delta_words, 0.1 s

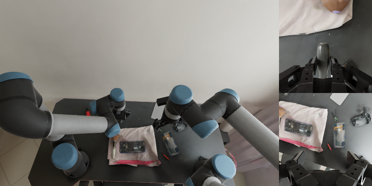R 154 754 318, -2 100 0, 96 2 29, 85. L -103 1009 487, 0 100 0, -100 0 5, 25. Camera 1065, 2 82 57, 100 -2 0

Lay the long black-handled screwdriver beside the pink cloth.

R right 0 L right 16 down 23 away 1 tipaway 0 close 25
